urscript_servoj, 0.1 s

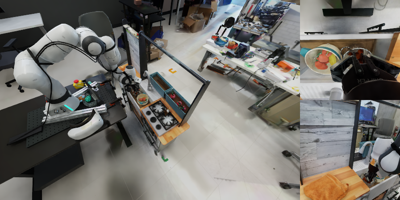R joints 5 66 1 -105 -12 173 14, 551 72 67, 2 0 -100, -4 100 0, 22. Camera 311 -704 995, 29 52 -81, 87 -49 -1
servoj([0.0823, 1.1459, 0.0164, -1.8317, -0.2012, 3.0131, 0.2480])
rq_move(193)

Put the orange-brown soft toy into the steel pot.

servoj([0.0860, 1.1709, 0.0144, -1.8028, -0.2047, 3.0354, 0.2454])
rq_move(135)
